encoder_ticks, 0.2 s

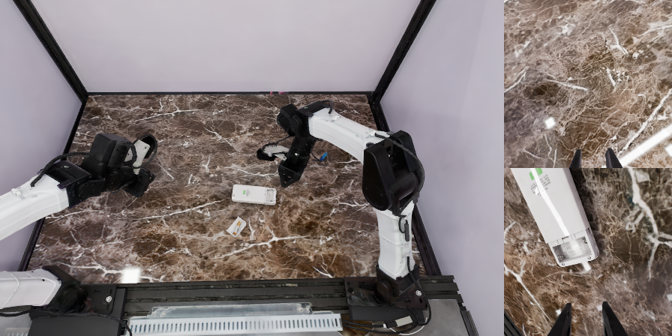R joints 34 124 99 -72 -18 -33, 311 -163 71, -25 22 -94, 84 -44 -32, 24. L joints -31 75 50 -29 -1 0, 294 226 136, 50 -29 -81, -50 -87 0, 20. Camera -114 -30 838, 52 -3 -85, -3 -100 2
2431,3458,3180,1225,1848,1673,24,1691,2906,2614,1722,2032,2043,20

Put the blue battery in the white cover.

2396,3433,3194,1231,1900,1825,24,1691,2906,2614,1722,2032,2043,20
